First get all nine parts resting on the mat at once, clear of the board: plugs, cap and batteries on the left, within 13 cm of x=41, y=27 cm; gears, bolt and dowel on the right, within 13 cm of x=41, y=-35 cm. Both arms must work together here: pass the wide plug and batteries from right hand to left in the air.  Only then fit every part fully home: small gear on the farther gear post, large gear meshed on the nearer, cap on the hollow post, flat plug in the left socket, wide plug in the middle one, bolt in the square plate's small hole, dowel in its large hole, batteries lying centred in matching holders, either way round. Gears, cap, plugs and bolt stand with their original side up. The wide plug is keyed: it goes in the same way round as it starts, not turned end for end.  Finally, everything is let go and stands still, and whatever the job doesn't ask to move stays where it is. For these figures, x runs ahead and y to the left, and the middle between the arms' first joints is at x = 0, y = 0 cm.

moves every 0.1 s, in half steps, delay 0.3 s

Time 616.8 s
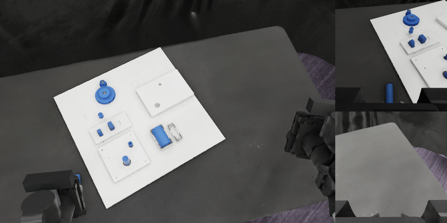C566 R581666310511564576599499485037 L442687282492562578599500511027

L497498503
L497496503
L499496504
L499496502
L499496502
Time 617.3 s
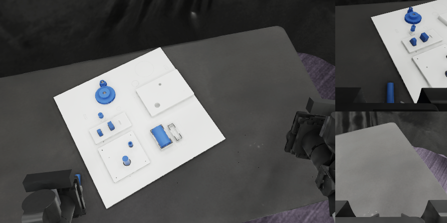C566 R581666310511564576599499485037 L442688281491563577599500512027

L499496502
L499496502
L499496502
L497496518504500499500
L496496532508502500500
L496502540508502500500
L496504540508502500500
L500498533508502500500
L500500525506502500500
L502502517
